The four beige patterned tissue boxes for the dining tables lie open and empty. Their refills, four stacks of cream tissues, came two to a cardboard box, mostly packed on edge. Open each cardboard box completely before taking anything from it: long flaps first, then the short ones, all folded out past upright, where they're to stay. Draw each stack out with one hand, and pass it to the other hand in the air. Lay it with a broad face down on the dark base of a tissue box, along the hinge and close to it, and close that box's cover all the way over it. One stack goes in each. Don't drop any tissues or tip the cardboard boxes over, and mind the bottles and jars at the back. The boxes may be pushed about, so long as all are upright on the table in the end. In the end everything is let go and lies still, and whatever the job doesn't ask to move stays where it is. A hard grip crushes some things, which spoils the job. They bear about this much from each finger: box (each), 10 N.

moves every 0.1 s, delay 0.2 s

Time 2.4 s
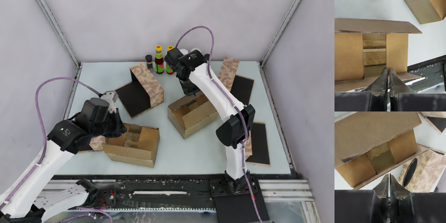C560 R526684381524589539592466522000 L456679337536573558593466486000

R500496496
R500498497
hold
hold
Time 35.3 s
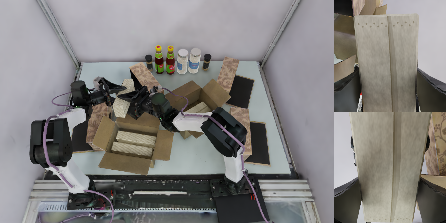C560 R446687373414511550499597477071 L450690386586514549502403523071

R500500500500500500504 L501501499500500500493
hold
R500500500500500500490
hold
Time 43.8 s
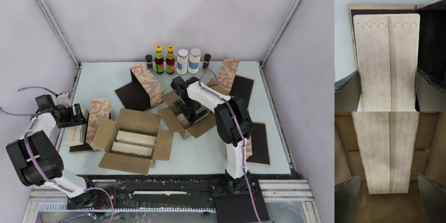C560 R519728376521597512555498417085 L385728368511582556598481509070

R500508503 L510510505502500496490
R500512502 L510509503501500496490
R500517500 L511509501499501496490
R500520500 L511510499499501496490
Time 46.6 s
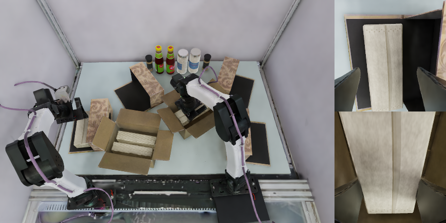C560 R519722378521597510556496417070 L387714371512581558597479508082

R504456491 L489468490499499505500
R505472489 L491482489499499504500
R504476492 L491486492500499504500
R501476497504502503500 L489484496502499505500
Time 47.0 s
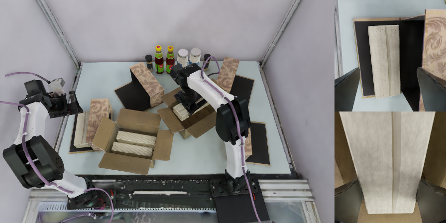C560 R519713378522597509556495417070 L386706370512582556598480508082

R500476499505502503500 L489483498503499505500
R499476499505501503500 L490484500503499505500
R499478500505501503500 L493486501503499504500
R499484501504501503500 L497492501502500503500
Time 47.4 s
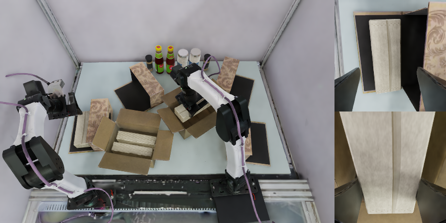C560 R520711376522597508556494417070 L384704369510582556598482508082

R499493501 L499499500
R499502501 L500503500
R498506501 L500503500
R498506502 L501503501
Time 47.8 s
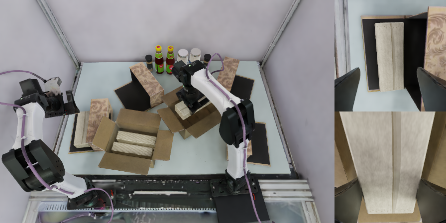C560 R520706376520597513556499417070 L383702369507581558599485508082

R499506502 L501503501
R499506502 L501503501
R499506502 L501503501
R499506502 L501503500
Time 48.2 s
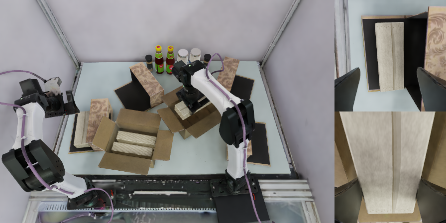C560 R520706376520597512556499417070 L383702369507581558599485508082

R499505502 L501502501
R499505501 L501503500
R500503501 L501502501
L501503500
L501502500
L501502500
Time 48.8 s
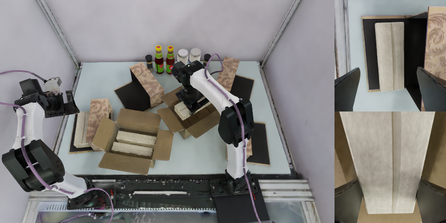C560 R520707377520597511555498417070 L383702369507581558599485508082

L501502501
L501502500
R499493500503498506500 L514503501496500500492
R497487501507495513500 L527503502493500501492
R494481502510493519500 L538502502490500501484
R491470503514491524500 L545499500488499501484
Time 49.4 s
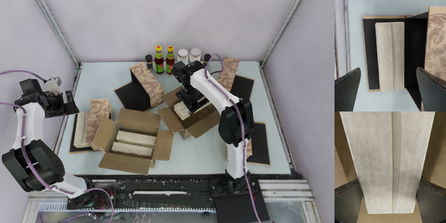C560 R519708377517598512555500417070 L385702369507582557599486508075

R485464507517489526500 L541495499487497502484
R480466510518488527500 L537490499488495503484
R477470511517488527500 L536489498488495503484
R476473512517487527500 L536491496487495503484
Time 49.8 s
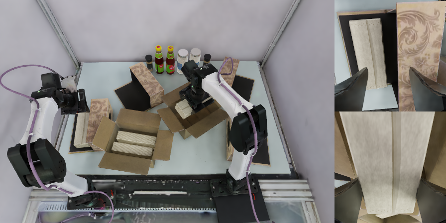C560 R519702377496598522557520420070 L400702371508588548599489505054

R475472513518487527500 L537493494486495503484
R473468514519487528500 L537494494486495504484
R471465516521487529500 L538497493485495504484
R470463516522487530500 L537499493486495504484
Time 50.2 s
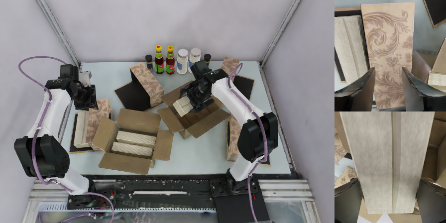C560 R516699378475593529555538426070 L414700373506592539599491506030

R469462516523486530500 L534508493486495504484
R469460516523486530500 L530515492486495505487
R468458517524486531500 L520525492486495505490
R467456517525486531500 L512531493486496505493
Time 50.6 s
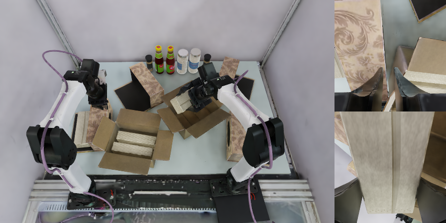C560 R512697380454581535548556433070 L427702373504596527600494507008

R467456516526486532500 L502535494490496504500
R467454515526486533500 L496538494494497503500
R467453514526486534500 L486526494498497503500
R467453514527486534500 L479513496499498502500
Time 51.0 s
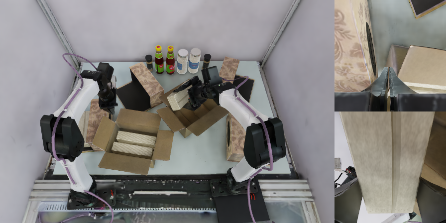C560 R506695384435565540538573443070 L431713372501599516600498508000

R467457514527486533500 L469494500502498502500
R467462513527486533500 L461484500502499502500
R469469510526485532500 L458479496
R470470506527485532500 L457474494
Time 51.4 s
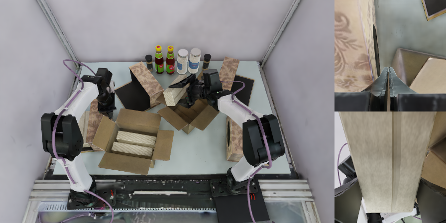C560 R499692389420541543520587454070 L425717371500599515599498512000

R477466501525487525500 L453472492501502502500
R484461495523490519500 L451472491501502503500
R488457490521491513500 L452476490500502503500
R490460488519492510500 L453477489500503503500
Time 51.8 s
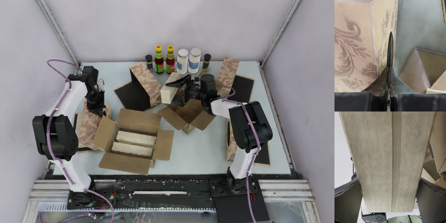C560 R495695394412521543503592461070 L413714371501599516599497513000

R491469487516492507500 L454480489500504502500
R492473488514493506500 L455482490500504502500
R493477489512494505500 L456485490500504501500
R495481492511496504500 L458487491500504501500
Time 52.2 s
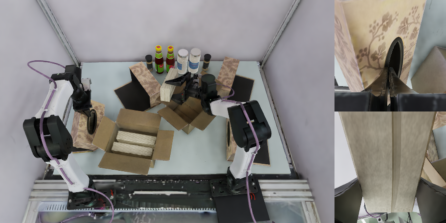C560 R494690393410513541500595468070 L399711370499599515599499513000

R498485496509498503500 L466482492500504500500
R501489499507500502500 L473478492499504500500
R501492501504501501500 L496472499499502493540
R502495502 L516471503499501486540
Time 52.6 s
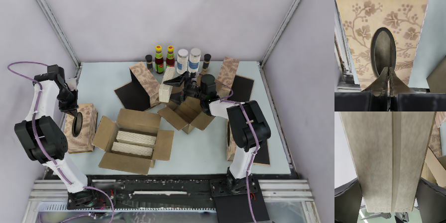C560 R492686391407507537498597475070 L386707369497598518599501513000

R502497502 L533476506498499480540
R501498502 L544482506498497477540
R501498502 L551486506497496476540
R501498502 L555488508497495475528
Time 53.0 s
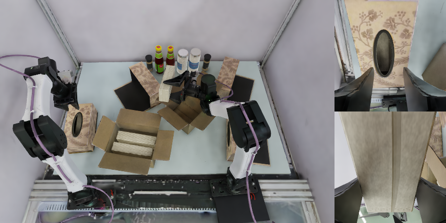C560 R492685390407506537497597476070 L389700374507597522599490513056

R501498502 L557487511499495475508
R501499502 L557487513499495474500
R501501502 L555487513500494474500
R501502502 L554486516500494474500
